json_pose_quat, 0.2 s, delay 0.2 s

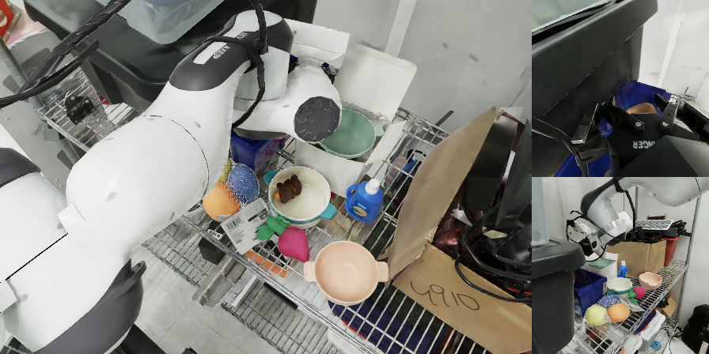R 907 117 168, 61 60 -52, 60 -78 -20, 84. Camera 354 -291 856, 38 33 -86, 66 -75 0
{"arm": {"position": [0.907, 0.117, 0.168], "rotation": [0.239, -0.839, -0.234, -0.428], "gripper": 0.084}}

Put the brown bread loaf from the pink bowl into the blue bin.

{"arm": {"position": [0.857, 0.079, 0.208], "rotation": [0.203, -0.844, -0.321, -0.380]}}
